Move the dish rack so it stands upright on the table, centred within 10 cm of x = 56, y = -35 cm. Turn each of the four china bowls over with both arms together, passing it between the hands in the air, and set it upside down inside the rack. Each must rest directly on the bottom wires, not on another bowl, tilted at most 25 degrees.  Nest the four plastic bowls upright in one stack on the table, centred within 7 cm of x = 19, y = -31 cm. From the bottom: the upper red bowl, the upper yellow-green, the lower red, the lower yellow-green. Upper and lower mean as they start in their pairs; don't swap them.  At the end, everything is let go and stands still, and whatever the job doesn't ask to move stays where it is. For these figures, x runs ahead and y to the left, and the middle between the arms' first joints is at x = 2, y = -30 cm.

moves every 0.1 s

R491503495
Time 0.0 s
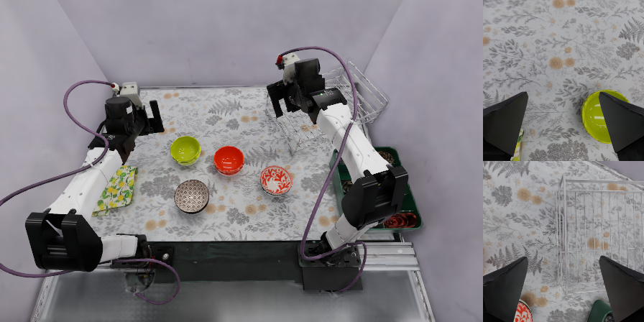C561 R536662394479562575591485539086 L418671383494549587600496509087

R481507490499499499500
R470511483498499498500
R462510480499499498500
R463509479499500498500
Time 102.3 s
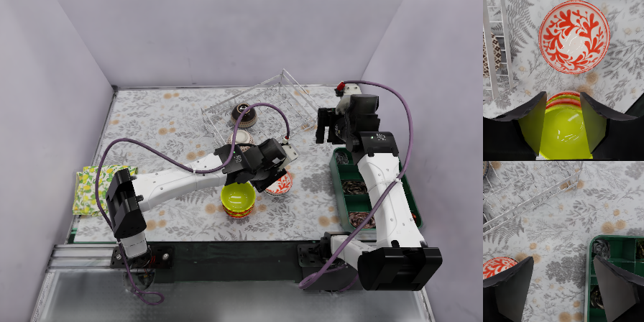C561 R567664364496565576600501505073 L517684336541582540554514417041

R529500470493502500500 L535497496502503504500
R526498473494502500500 L537500494502503504500
R516496478496500500500 L530503493501503505500
R508495484497498500500 L522502495501502505500
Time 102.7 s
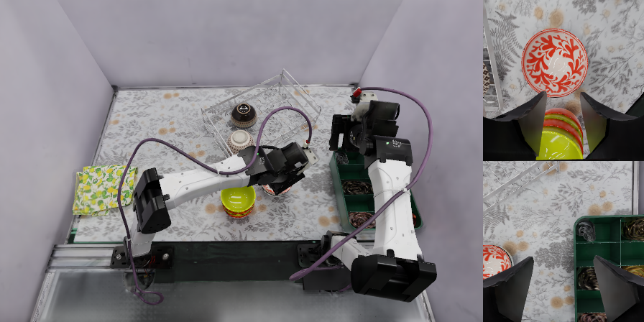C561 R576664356500569572600500500073 L530687335541583538550515415041

R505494489 L515499498501501505500
R505493492 L511497498501501504500
R503491495500498500500 L506495498501501503500
R501491497 L502498498501501503500
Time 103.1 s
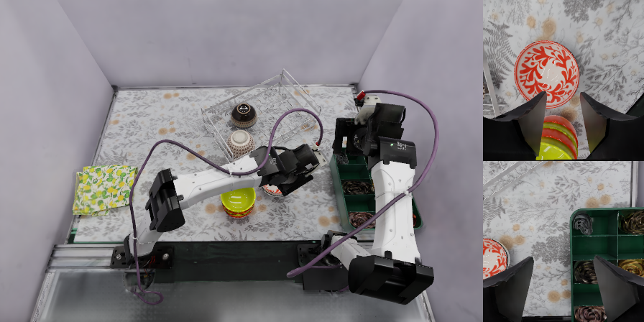C561 R578665354500571570600500500073 L535688334539584537548516414041

R499490499 L500500498502501503500
R499490500 L501501499502501503500
R499490500 L502502499502501502500
R499490501 L503503499502501502500
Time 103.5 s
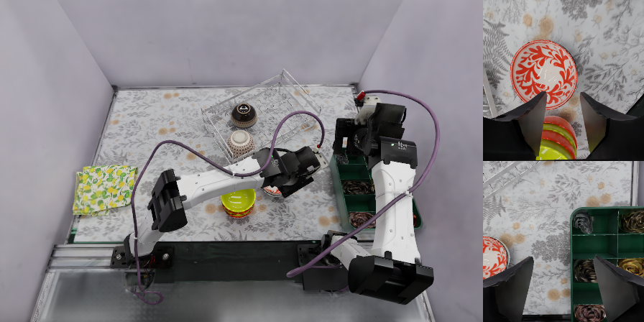C561 R578664354499571570600500500073 L535690334538585536547516413041

R499491501 L504502500502501502500
R499495501 L503499500502501501500
L503497501
L502493501503501500500
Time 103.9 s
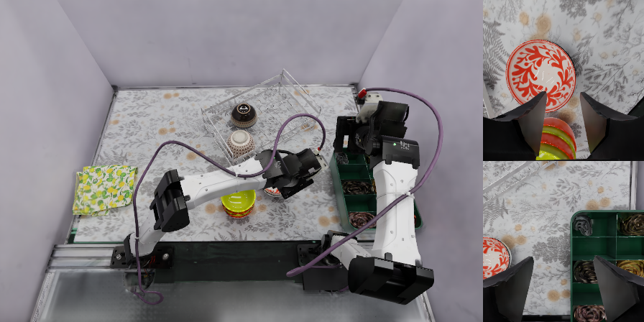C561 R578662354499570571600500502073 L535693334537586536547516413041

L502492501503501500500
L502492501503501500500
L502491501503501500500
L502492501
L501494501
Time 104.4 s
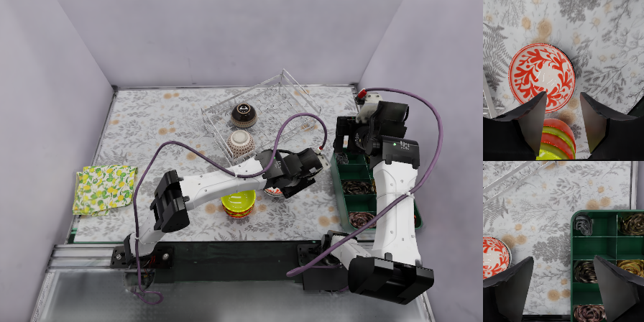C561 R578662354499570571600500502073 L537690334539584537547517413041

L498499501
L497502501
L497504500
L498502500
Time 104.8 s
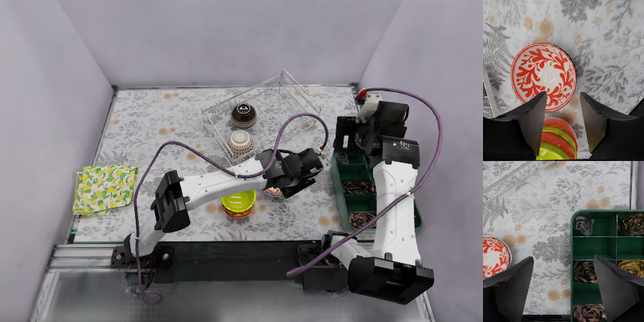C561 R578662354499570571600500502073 L536691334537585538546518413041

hold
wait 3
L500502499501502497500
L500506498501504496500
L501513495503509492500
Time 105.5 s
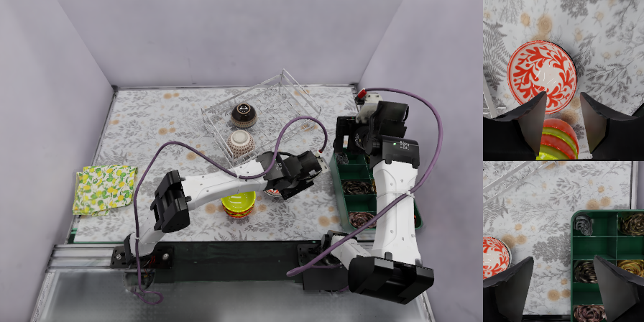C561 R578663354499570571600500502073 L535695333535586537544520412041

L503510493504513487500
L508501494505515482500
L516491498506514479500
L521487500506513478500
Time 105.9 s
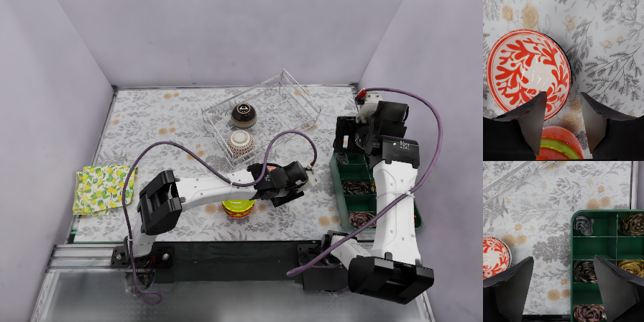C561 R578663354499570571600500502073 L532703331544583535535520408041

L519486500504510482500
L515489500502507487500
L513489501502504489500
L509492501501503491500
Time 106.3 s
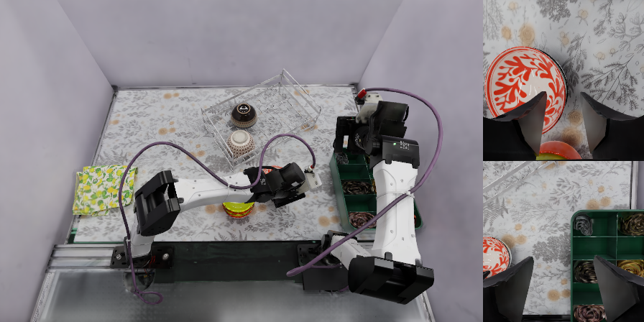C561 R578663354499570571600500502073 L535704331552578534531520407041

L505497500500502493500
L503499499500502494500
L503498500500501494500
L502497500500501495500
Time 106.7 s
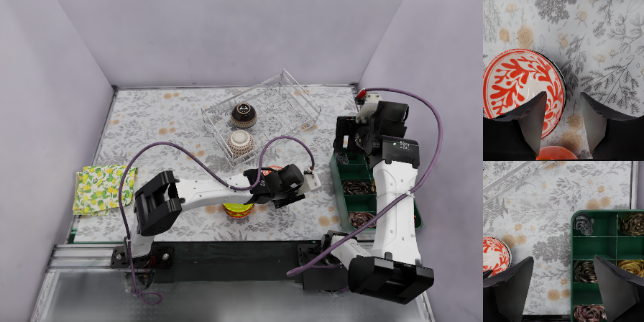C561 R578663354499570571600500502073 L536705331553578534531520407041

L502495500500501495500
L502494500500501495500
L502494500500501495500
L501494499499501496500
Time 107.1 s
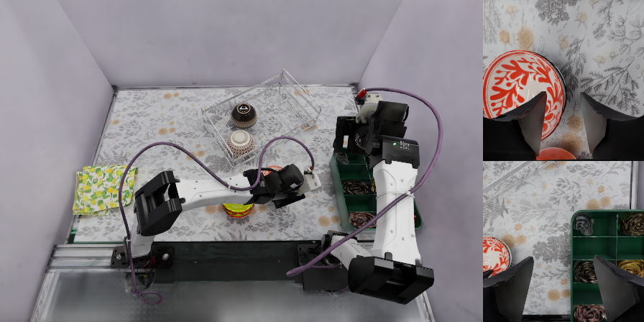C561 R578663354499570571600500502073 L536705331554577534531520407041

L501494499499501496500
L501493499499501496500
L501492500500501496500
L502491501500500497500
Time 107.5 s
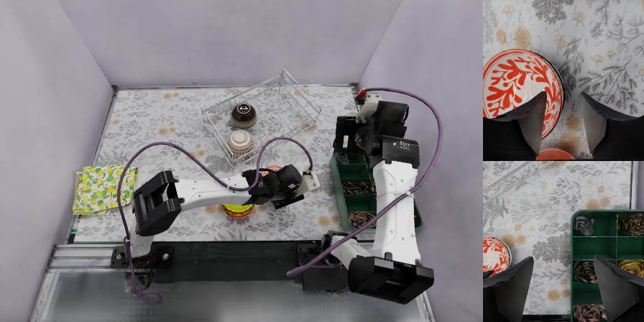C561 R578663354499570571600500502073 L536705330556576533530518406041

L502493502
L501497501
hold
hold
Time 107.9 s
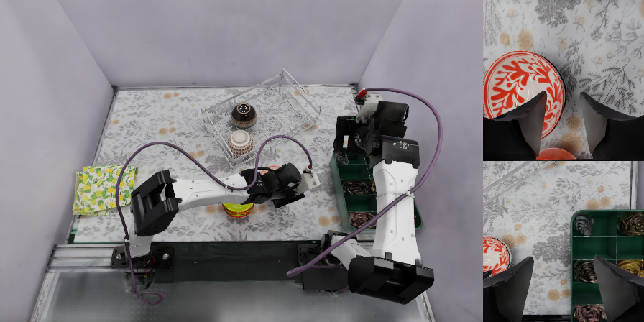C561 R578663354499570571600500501073 L536704331557575533530518406041

L501500500500500500460
L501500500500500500460
L501500500500500500473
hold
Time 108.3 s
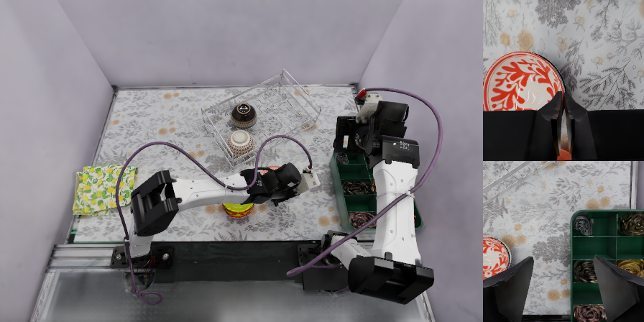C561 R578663354499570571600500501073 L536704331557575533530518406003

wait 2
R496500500501501503500 L501489500
R491500500502502506500 L501478500
R482500500503503511500 L499464501500499499498
R475501500504504516500 L499452502500499497498
R474502498503503516500 L498454502500499497498
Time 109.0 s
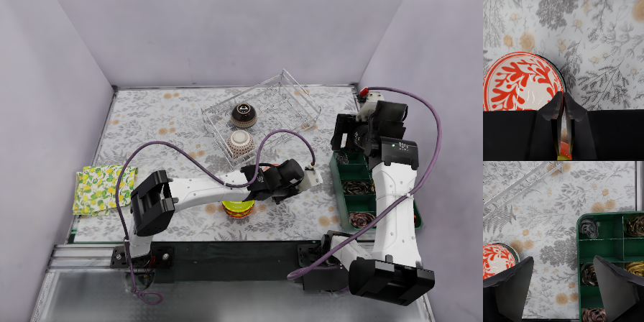C561 R575661355497567574600507498073 L537698330557576531529516406003

R469505498503503520500 L493449504497496489498
R465505498503504523500 L488446506494494483498
R459507499504504526500 L483445509491492477498
R456505499505505527500 L480447510490491474498
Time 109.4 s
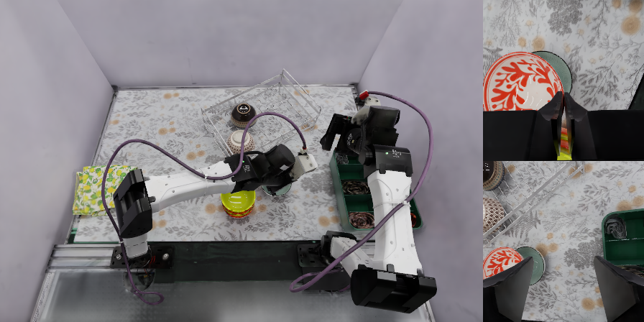C561 R566662355488563577597525495073 L532684333564570531537507407003

R457502500506505528500 L482452510490491472498
R458501501506506529500 L485455509489492471498
R459500502506506529500 L486456509489493471498
R459500503505506529500 L486455511489493470498
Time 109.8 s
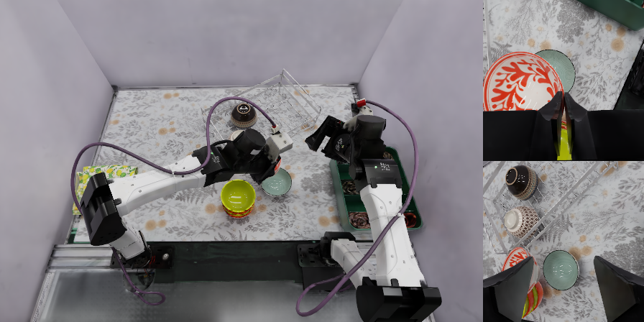C561 R554662354477554581587548492073 L523673337575558531546488412003

R459499503506507529505 L484454512490493469498
R462498504506508528505 L483453512491493468498
R464498504506509528507 L481454512491494467498
R466497506506509528500 L481454512491494467498
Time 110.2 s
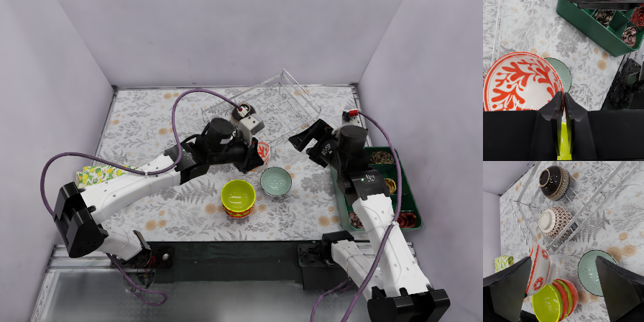C561 R541662354468543584572569492079 L514664342583543535550466420003

R468497507506510528506 L479455513491495467498
R468497507506510528500 L478456513492495467498
R469495506507511528500 L476458513492495467498
R470493507507511528500 L475459512493496467498
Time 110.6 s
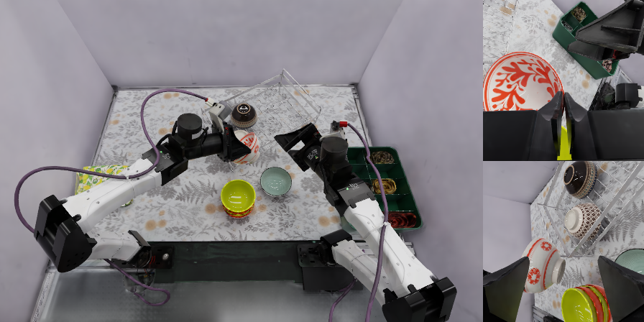C561 R529663354463532587553584492083 L504657348588525541548445431003

R471492507508512528500 L473461513493496467498
R473492508508512528500 L471462513494496467498
R474494509507512528500 L470467513494496468498
R478496509506512526500 L472470510496497470498
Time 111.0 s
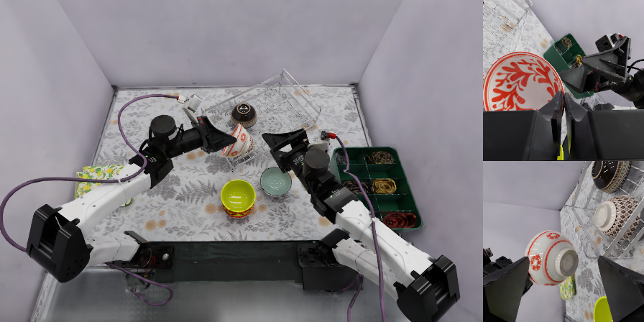C561 R518662355462517591531595495083 L493652354587507549538427443003

R485496508505511521500 L479473506498499475498
R490493506505510519500 L482476503500500478498
R494492505505508516500 L485478502501500481498
R495495504504507514500 L486482502501500483498
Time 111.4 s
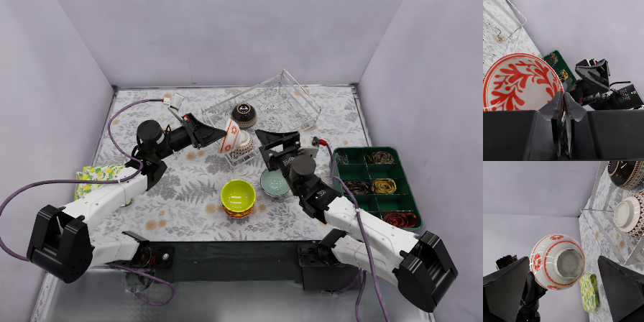C561 R512660357467508594515599497083 L486649357585494552526419448003

R495502502503505511500 L488486502501500486498
R496504501502504508500 L490489502501500488498
R497505500501504507500 L492493502501500490498
R497505500501503506500 L496497502500499490498
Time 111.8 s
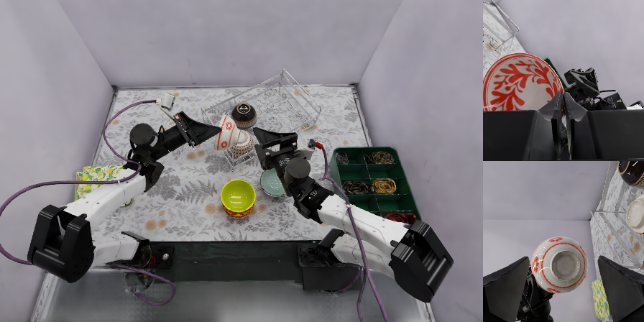C561 R510659358469503595506600499083 L483646358584487553519416449003

R495507500501503507500 L500499502499499491498
R494508500500503506500 L502500502498498490498
R496509499500502505500 L503499502499498492498
R500508498499502503500 L501498503500497493498
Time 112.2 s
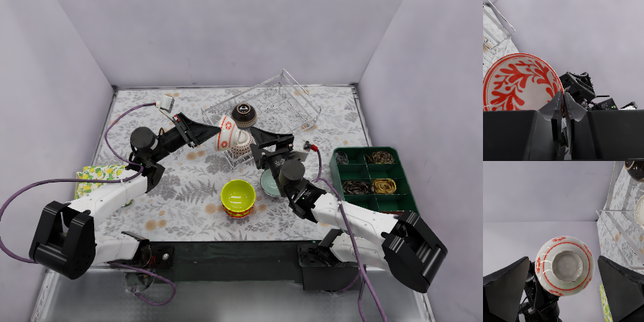C561 R507659359471500596501600500083 L482647358583483554515414451003

R503507498 L501498502501498495498
R503509498 L501499502501498496498
R502511497 L501501502500498497498
R501512497 L501502502500498497498
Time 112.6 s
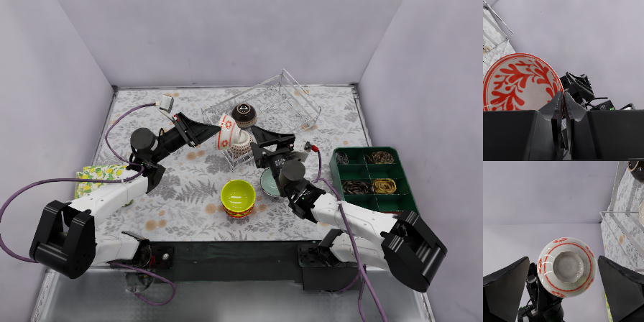C561 R508658359472499596499600501083 L482646358582482555513414451003

R501511497 L501502502
R501508498
R501503499 L500497501
L500496500
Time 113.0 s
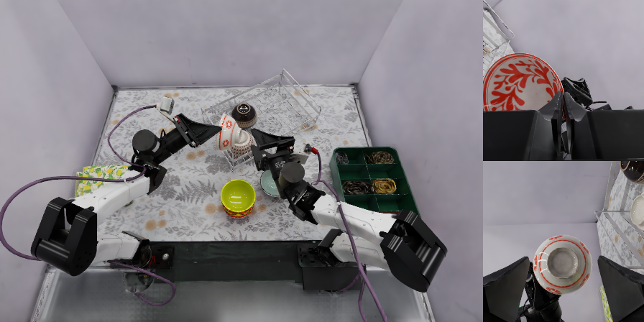C561 R508661358472501596500600499083 L483647359581480556512413452003

L500498499
hold
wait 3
R494497502500499500500
R488494504500498500500
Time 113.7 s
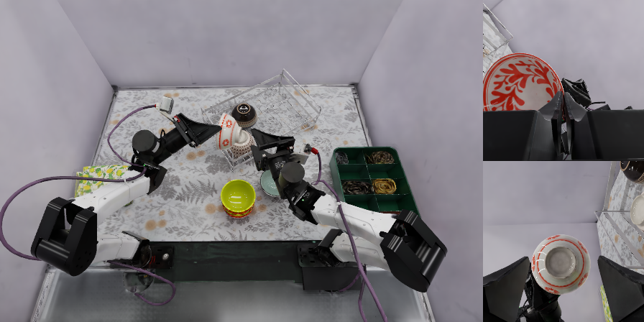C561 R508661358472501596500600499083 L483646359580479556512414451003

R488493505
R485491507
R485488507501498501500
R486488506
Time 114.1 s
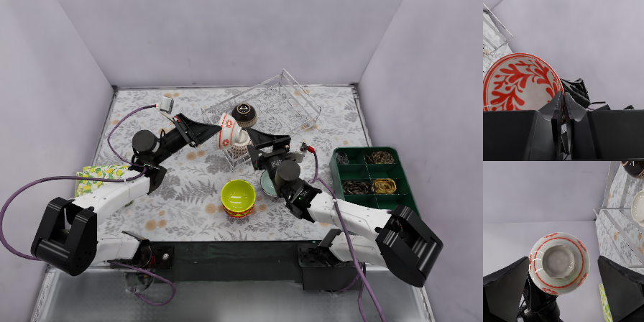C561 R505661359471502596501600498083 L483646359580479556512414451003

R488490505
R487490505502498501500
R487490505
R487489506
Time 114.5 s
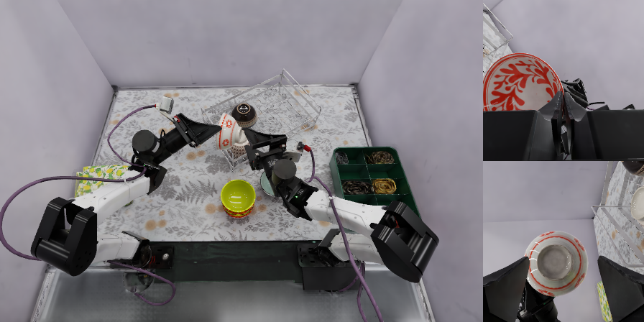C561 R503663359470503595502600497083 L483646359580479556512414451003

R487487505502499502500
R487486505503499502500
R490486505503500502500
R493487505503500502500
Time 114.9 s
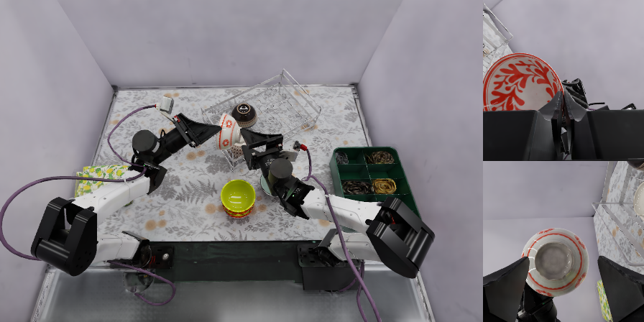C561 R500663360468504595502600497083 L483646359581480556512414451003

R495487504503500502500
R496485504503500502500
R496486504503500502500
R496486504502500502500
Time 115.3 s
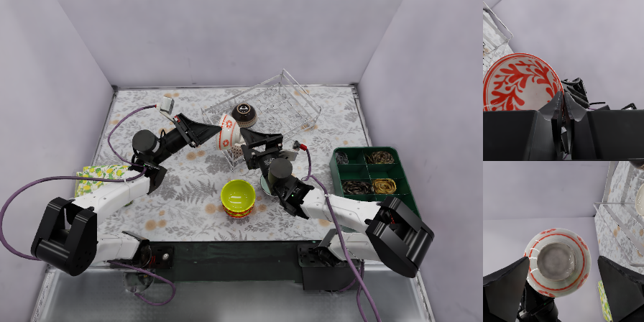C561 R500661360468502595501600498083 L483646359581480556512414451003

R497488504
R498493503
hold
R500503501
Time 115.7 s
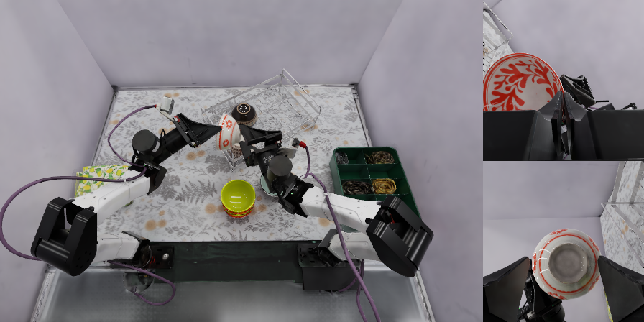C561 R499659361468500595499600499083 L483647359581480556512413451003

R500502501
R501502500
hold
R500501500500500499460
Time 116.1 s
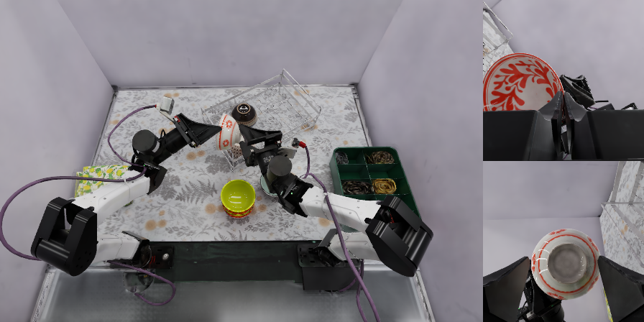C561 R499659361468501595500600499078 L483647359581480556512413451003

R500501500500500499460
R500501499500500499460
R500498499501500501460
R500498499501500501460
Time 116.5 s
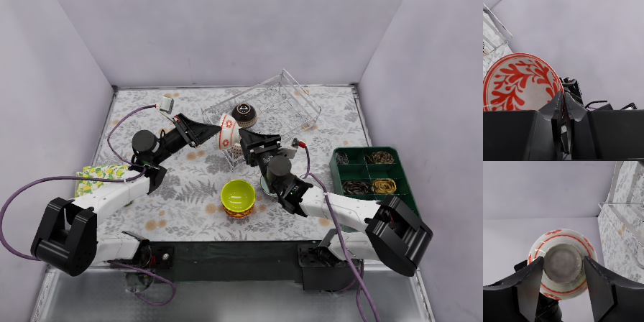C561 R499660361468502595501600499049 L483646359581479556512414451003

R501498500501500501460
R501498500
R501498500
hold
hold
R500498499
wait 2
L500501500500500500532
L500501500500500500532
L500501500500500500527
